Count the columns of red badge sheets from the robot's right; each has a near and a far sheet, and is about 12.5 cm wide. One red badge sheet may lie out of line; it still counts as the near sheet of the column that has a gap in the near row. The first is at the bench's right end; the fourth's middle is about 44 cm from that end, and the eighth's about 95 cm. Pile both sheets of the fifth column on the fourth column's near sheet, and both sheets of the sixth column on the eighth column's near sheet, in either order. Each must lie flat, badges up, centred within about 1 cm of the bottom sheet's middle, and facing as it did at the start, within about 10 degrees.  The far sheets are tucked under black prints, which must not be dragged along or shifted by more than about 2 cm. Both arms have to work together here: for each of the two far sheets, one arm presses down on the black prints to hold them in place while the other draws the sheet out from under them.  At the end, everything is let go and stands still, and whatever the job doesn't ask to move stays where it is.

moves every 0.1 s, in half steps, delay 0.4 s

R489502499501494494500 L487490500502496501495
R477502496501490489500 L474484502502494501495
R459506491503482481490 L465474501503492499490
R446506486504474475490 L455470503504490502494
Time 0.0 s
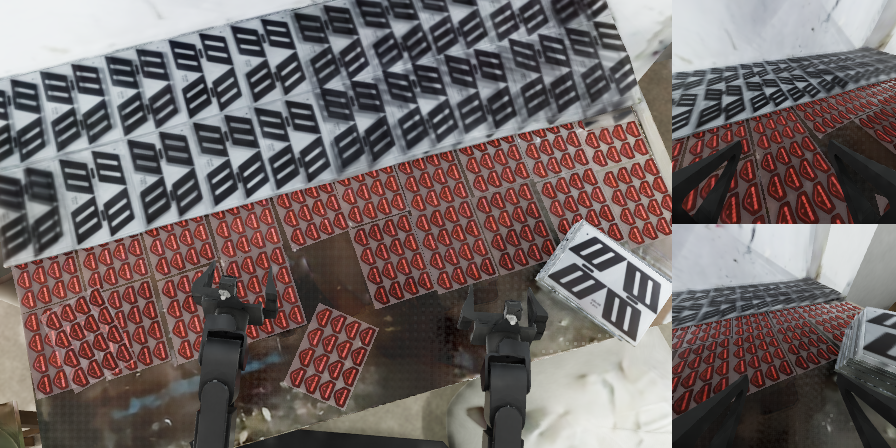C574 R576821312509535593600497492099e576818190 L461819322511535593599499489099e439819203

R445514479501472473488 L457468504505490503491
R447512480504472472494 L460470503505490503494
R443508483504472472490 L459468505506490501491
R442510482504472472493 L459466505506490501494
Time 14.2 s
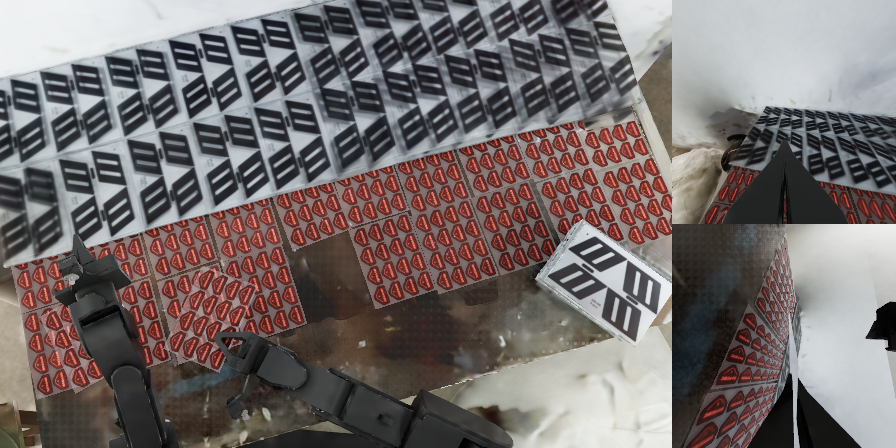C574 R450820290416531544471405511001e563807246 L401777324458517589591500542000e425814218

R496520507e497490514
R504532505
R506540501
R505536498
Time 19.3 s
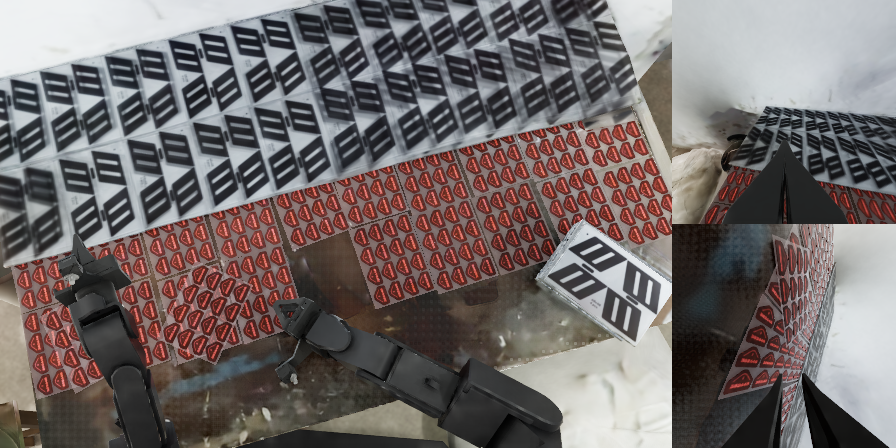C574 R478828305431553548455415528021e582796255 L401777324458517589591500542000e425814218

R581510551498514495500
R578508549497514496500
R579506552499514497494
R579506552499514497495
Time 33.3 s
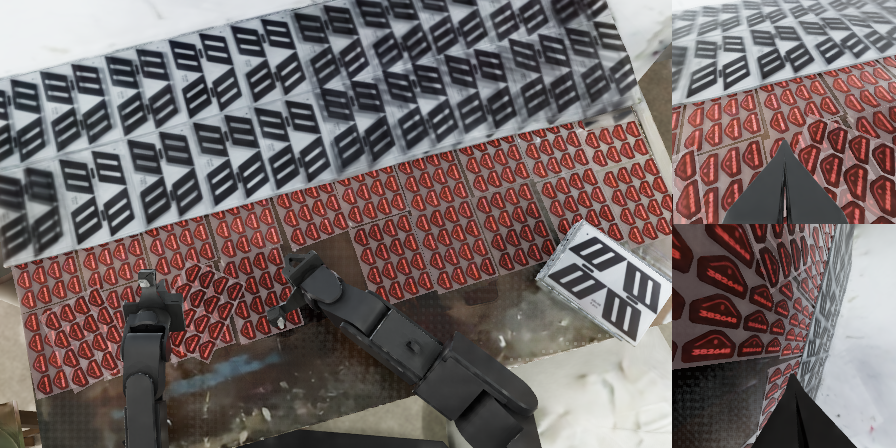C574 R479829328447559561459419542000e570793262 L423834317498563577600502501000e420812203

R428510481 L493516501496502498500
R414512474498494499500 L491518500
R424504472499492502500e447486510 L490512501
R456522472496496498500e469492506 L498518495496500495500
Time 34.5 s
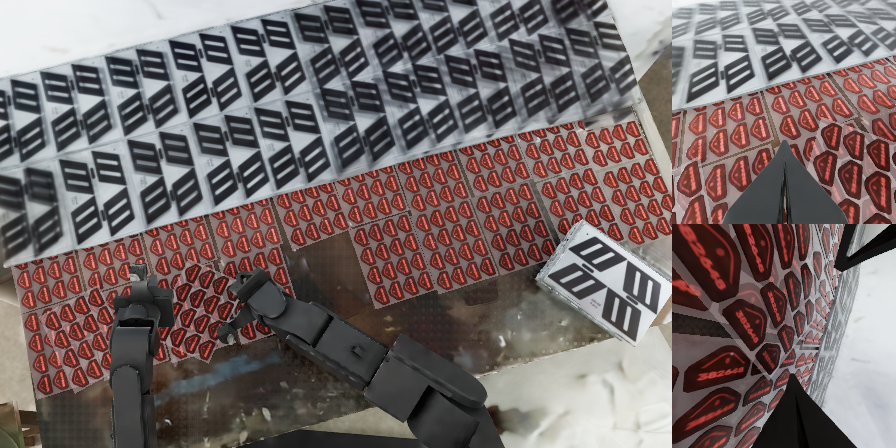C574 R457837321447562557455422544000e551793264 L418836320500564577600502498000e416811205

R500518487498496495500 L507528479495500497500
R502508496 L508526481495500497500
R502508496 L506524485495500497500
R502508496 L508520489
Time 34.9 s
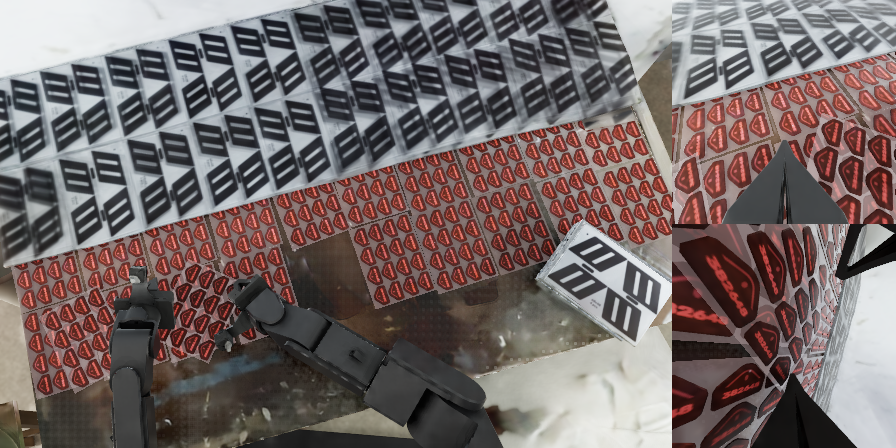C574 R455840317445563555457422546000e551794263 L418837319500565576600502498000e416811204

R500508496 L508520489
R502508496 L508518489
R502508496 L508518489
R501508498 L507516490
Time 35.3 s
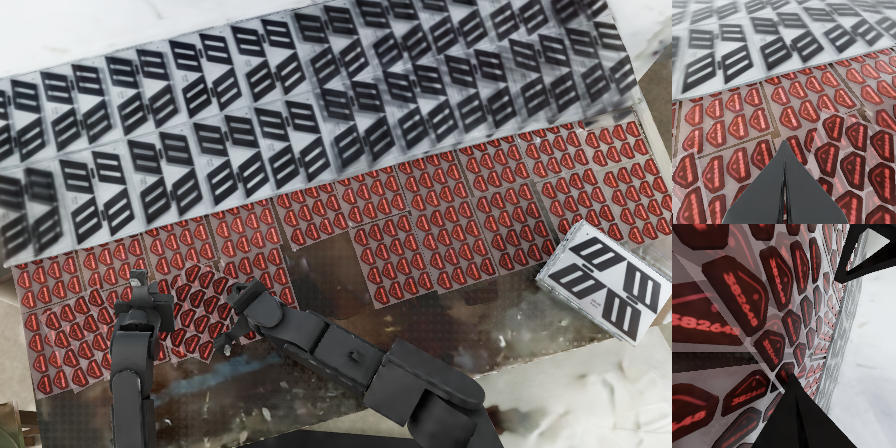C574 R455840317445563555456423545000e551794263 L418838317500566575600502498000e416811203

R503506499 L506512494
R503506499 L504504497
R503506499 L502504496
R503506499 L501504498
R502504501 L501504498
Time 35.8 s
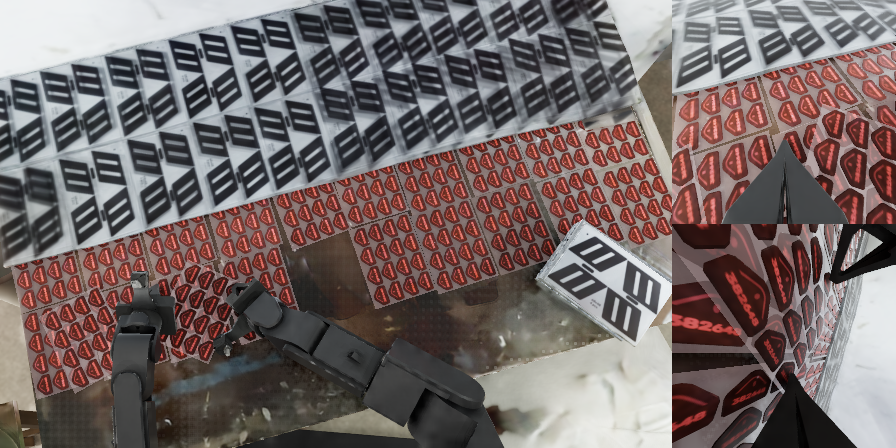C574 R455840316445563554455423545000e551793263 L419840316501567575600501498000e416811202

R502504501 L501504498
R502504501
R502504501
R502504501
R502504501
R502504501
R502504501 L508504498
R502504501 L514506499
R502504501 L523506499
R501504498 L532504499
L537504500
L538506500
R501504498 L530504503
L527502505
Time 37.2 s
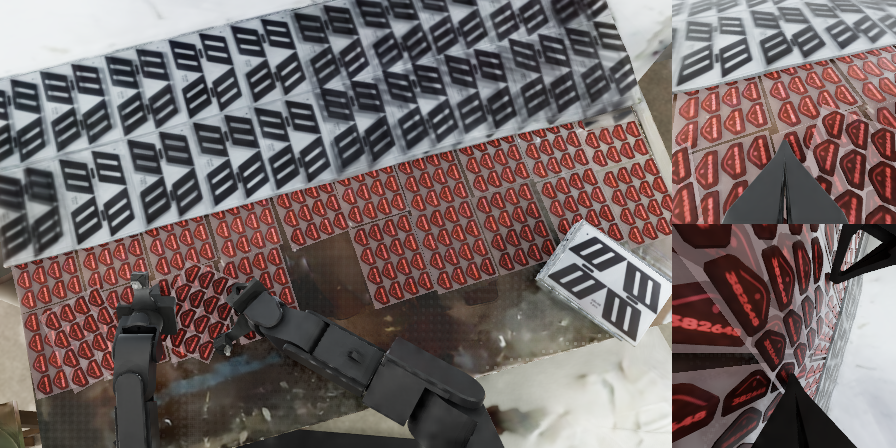C574 R455840317445563554455423545000e551793264 L419840316500566575600500500000e417811202

R501504498 L519500506
L516496509
R501504498 L510492510502504501500
R501504498 L504488514
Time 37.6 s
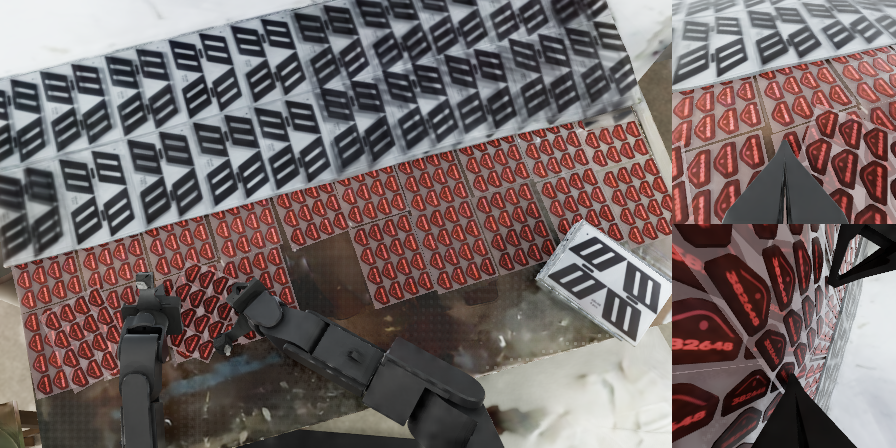C574 R455840317445563555455423545000e551793264 L421840316499566575600500501000e419812202

R501504498 L496478520505504503500
R501504498 L489468528507502504500
L478454536509502505500
R501504498 L466438545513502505500
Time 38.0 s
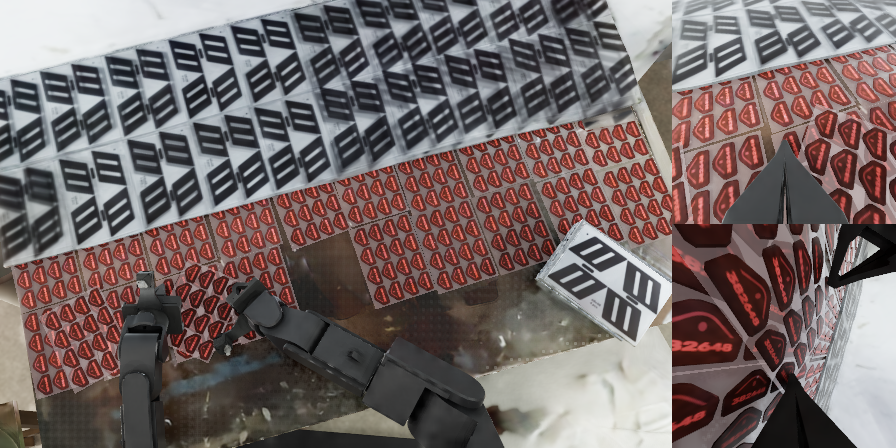C574 R455840317445563555455423545000e551793264 L421840317500567575600500500000e419812203

R501504498 L468444537512500507500
R501504498 L479462523509498505500
R501504498 L491476513505500503500
R501504498 L492478511505500503500
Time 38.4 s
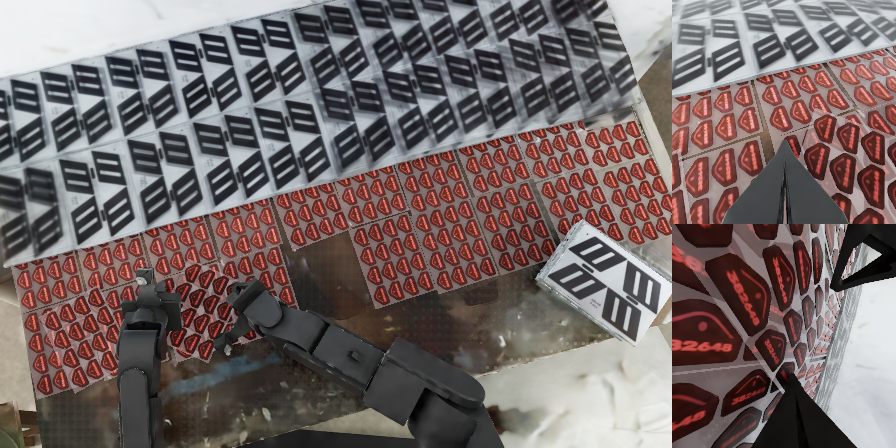C574 R455840317445563555455423545000e551793264 L421838319501566575600500498000e418812204

R501504498 L491478513505500503500
R501504498 L491478513505500503500
R501504498 L492478511505500503500
R501504498 L495482509
R501504498 L497490505
R501504498 L498494504
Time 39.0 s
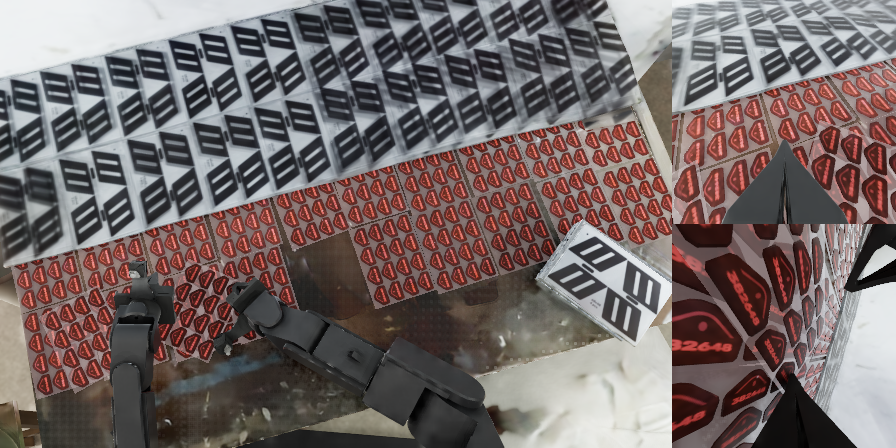C574 R455840317445563555455423545000e551793264 L419835321501564577600501498000e416811206

R501504498 L499494502
R501504498
R501504498
R501504498
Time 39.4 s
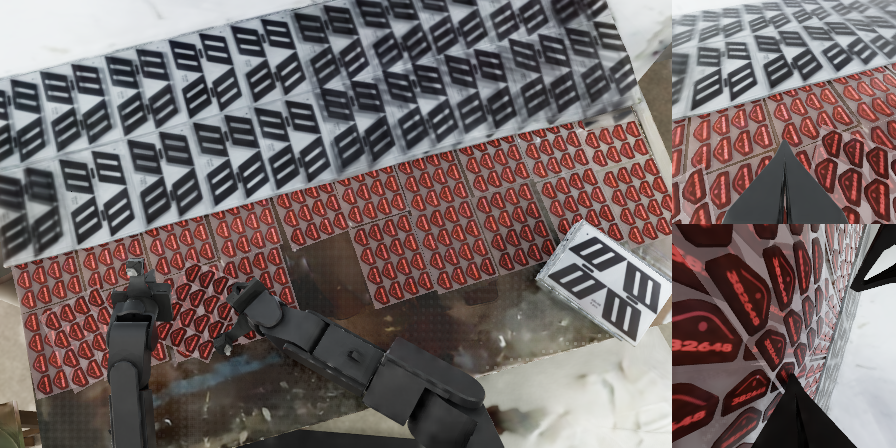C574 R455840317445563555455423545000e551793264 L418834322500563578600502498000e416811207

R497496501 L495480502505496503500
R494490506 L490462501510492503500
R489478512504500502500 L488446500514488503500
R482468515504500505500 L489444499515488501500
R479448525508500507500 L494446499514488499500
R477426538510500510500 L494446499513488500500
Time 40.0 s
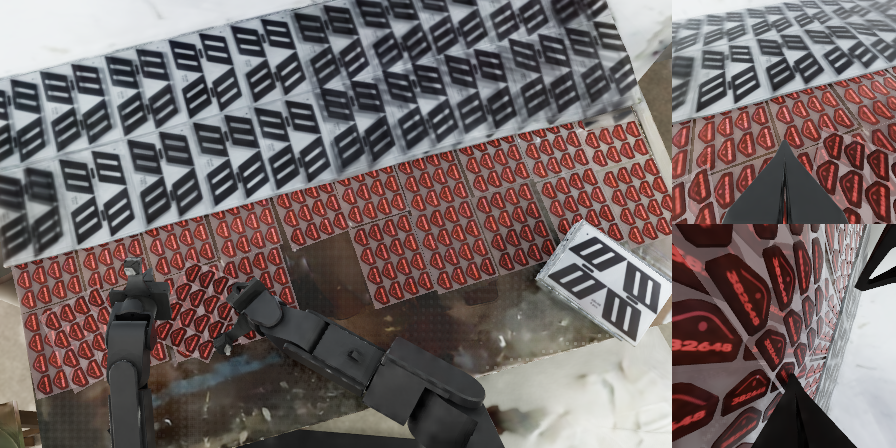C574 R455840317445564554455423545000e551793264 L416831323498561579600503500000e416811207

R504428534510500510500 L496454498513490500500
R531444526508502511500e548482517 L497456501513492500500
R549458515506500510500e563490509 L497462501512492500500
R578476524509500500500 L496460503512492500500
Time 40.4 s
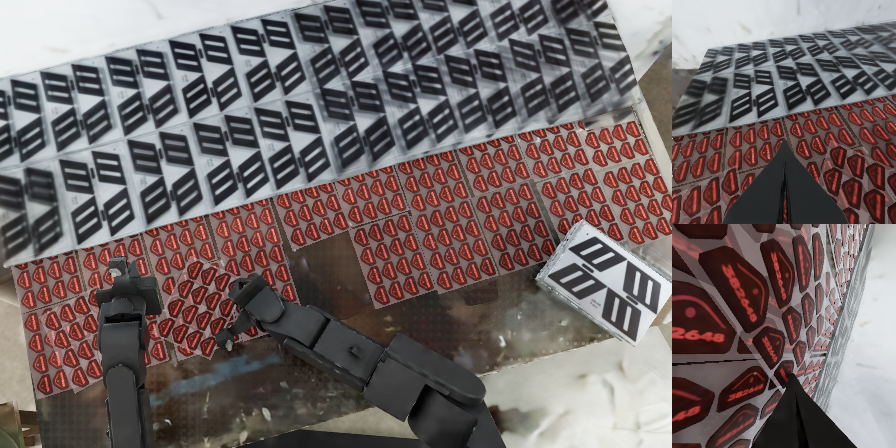C574 R456839320447564555454423544000e552792265 L412820323489553584599505510000e417811207

R573474521505502503500 L497460501512492500500
R556466515505500507500 L497460501509492500500
R522460510506498510500 L502476501507496499500
R530464512505498507500 L501474503507496499500
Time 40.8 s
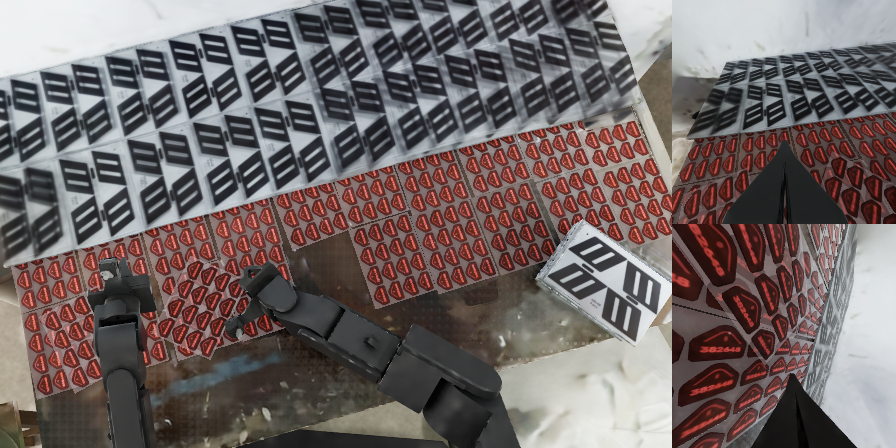C574 R464834324446562557457421544000e558789268 L410812323483546587599505516000e418812207

R541464513505500507500 L498474499507492499500
R565464522508502507500 L497462501512490500500
R542466519506502506500 L504474502508496498500
R537466516506500506500 L502478501507496499500
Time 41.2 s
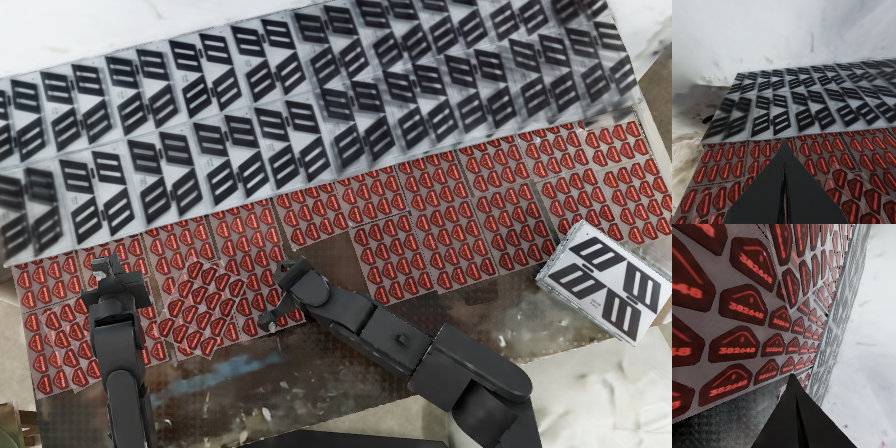C574 R476836326448563558456422545000e570789267 L408805324479541589598505521000e419812208

R535460515507498508500 L496472500509494500500
R553460520508500507500 L496462500510492499500
R546468520507502504500 L500474500507494499500
R541466518506500506500 L502474501507494499500
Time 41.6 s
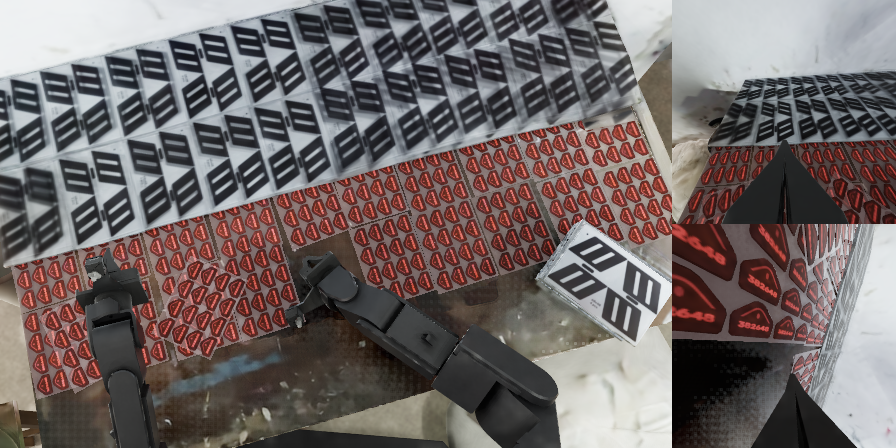C574 R489837329450563559456423546000e579788265 L406800324475536590597505526000e420813209

R535462515507498508500 L498474499507494499500
R555462521508500507500 L497462501512492500500
R546468520507502504500 L497474501507494499500
R541468518507502504500 L502478501505496498500
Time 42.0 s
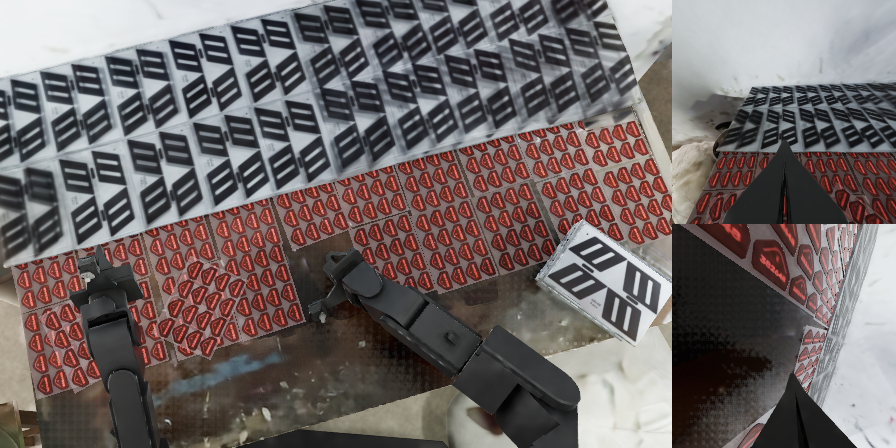C574 R500837331451564559456423546000e587786264 L404794324470531590595504530000e421813211

R539464517508498507500 L498474499507494499500
R551464519508500507500 L496466500512492500500
R548468521507502504500 L500476500508496498500
R529468518507500504500 L502484501505496498500
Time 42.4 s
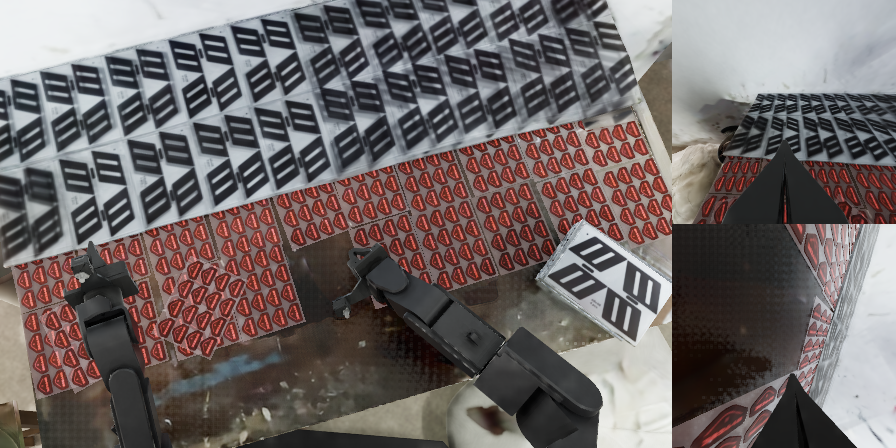C574 R511837333451563560457423546000e594784262 L403788324466527590594504535000e422813213

R515466515506498506500 L500484500504496500500
R521468516507500504500 L502482501505496498500
R527470517508502502500 L503486499505498498500
R516470516507500504500 L503490499
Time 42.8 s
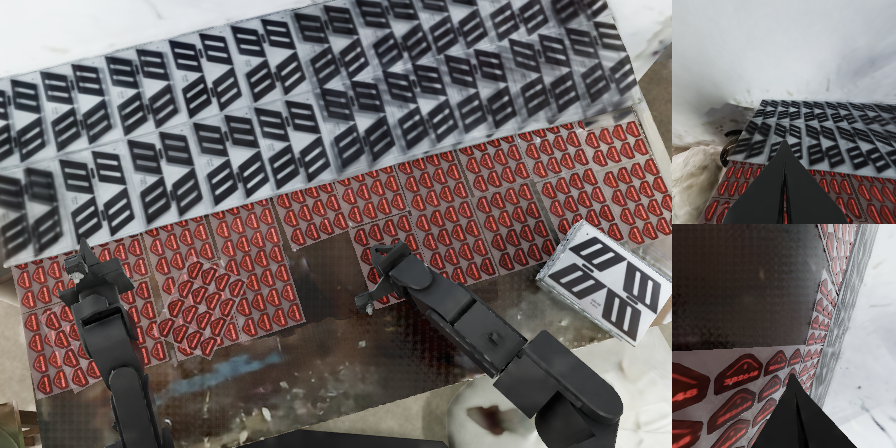C574 R520837334451563560458422547000e600782259 L401783324462522590592502538000e423814215

R508470514506498506500 L503494499503498499500
R509470516507500504500 L503492499
R514472517508502502500 L503492499503498499500
R512472516507500504500 L504494500
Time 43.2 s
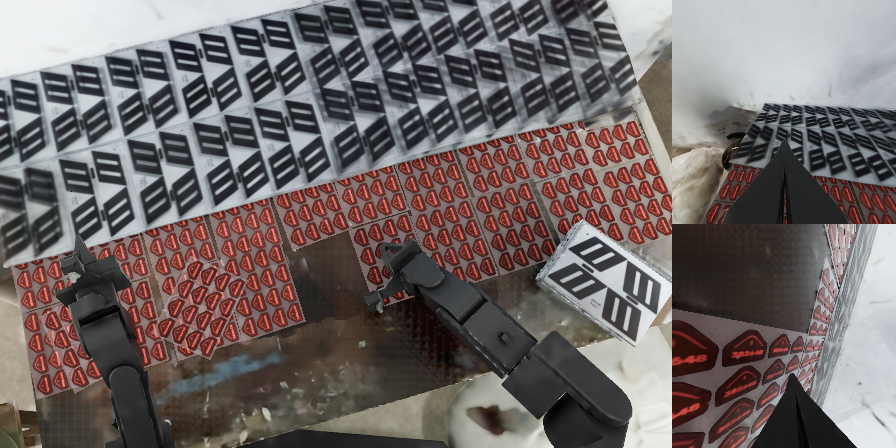C574 R525837335451563561458422547000e603781258 L400780324460519590591502540000e423813217

R510472515505500503500 L503494499504498497500
R506472515506500501500 L504496500
R500470513507500504500 L504500500
R495470513507500504500 L504500500
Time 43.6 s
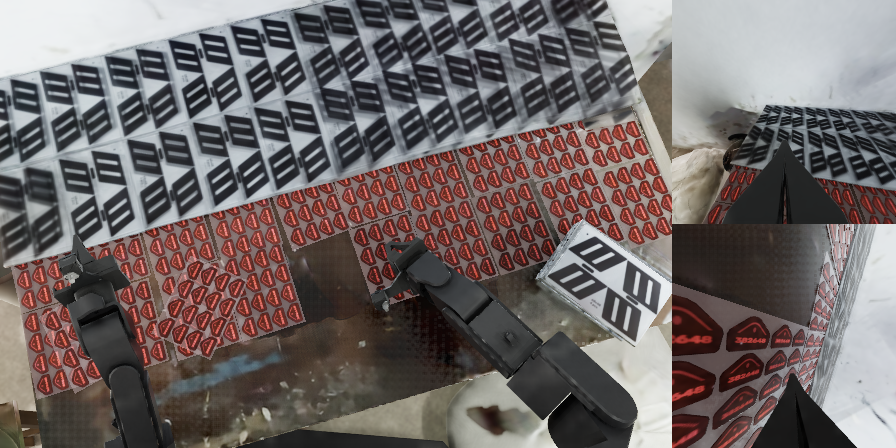C574 R528837336451562561458422546000e604780258 L400778324459518589591502541000e423813217

R494472511507500504500 L505502498
R494472511507498504500 L505502498
R495474509505498503500 L505502498
R496478507 L503502499
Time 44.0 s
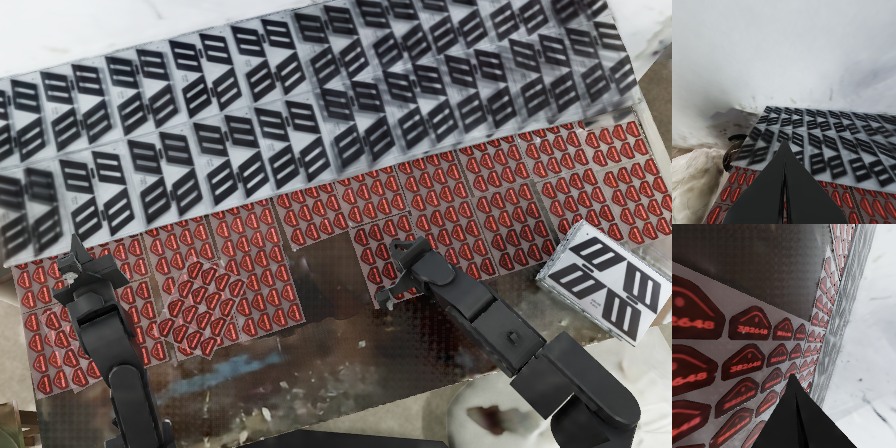C574 R529837336451563561458422547000e605780258 L400777324459517589591501542000e424813218

R495482504
R491488500
R494494499
hold
hold
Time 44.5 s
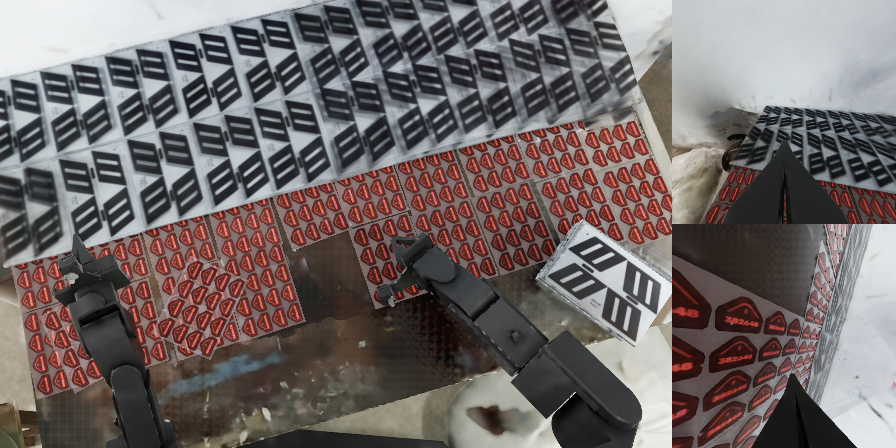C574 R530834338451561562459421545000e606779258 L400777324459517589591500542000e424814218

R500510491
R501522482496500500500
R505538471491500500500
R506548464489500499500
R506548464489500499500
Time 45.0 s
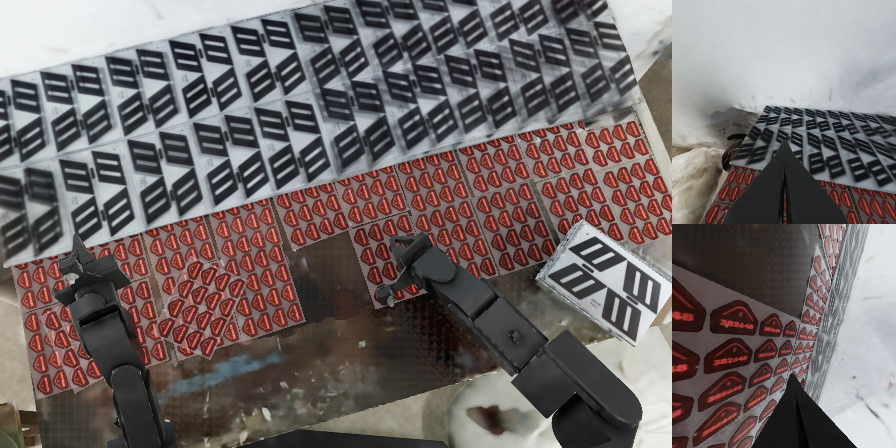C574 R529833338450560562459420544000e606779258 L400778324459517589591500542000e424814218

R503540470491500500500
R501534473492500498500
R502536471492500498500
R502544462489500499500
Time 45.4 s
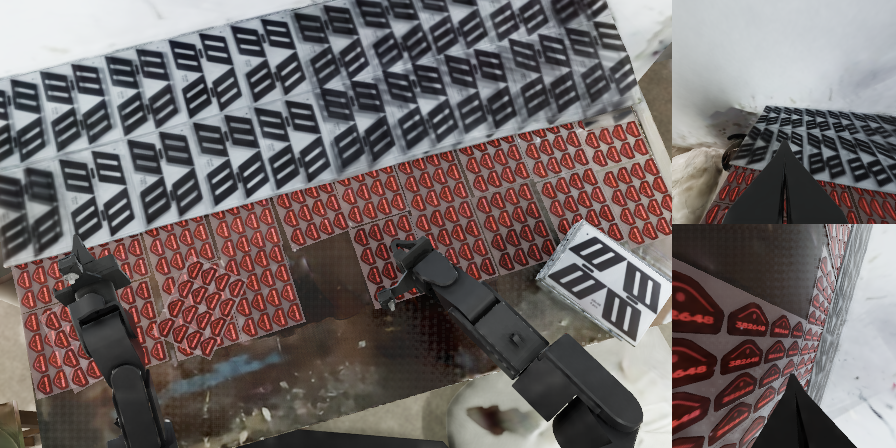C574 R530836336451561561459421546000e606780257 L400778324459517589591500542000e424814218

R503552456489500499500
R503544449491498500500
R504532443492498498500
R508532422492498498500
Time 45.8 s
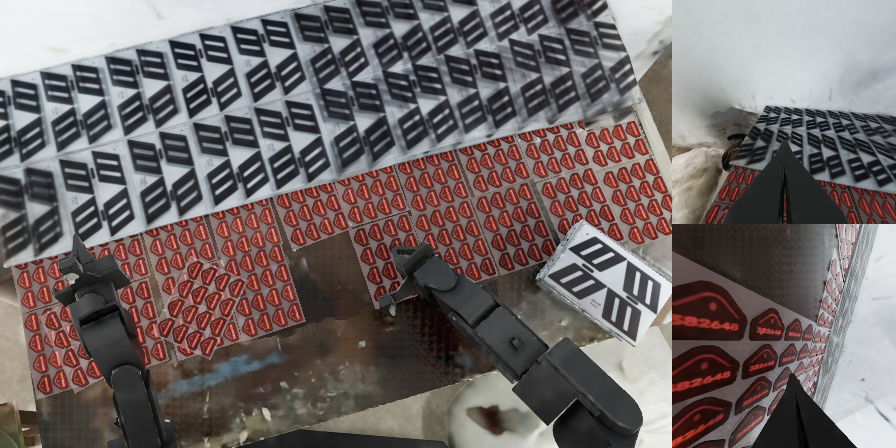C574 R531839334451563560459422547000e606781255 L400778324459517589591500542000e424814218

R507532408491498500500
R508532397489498499500
R508530397489498499500
R508528397491498500500
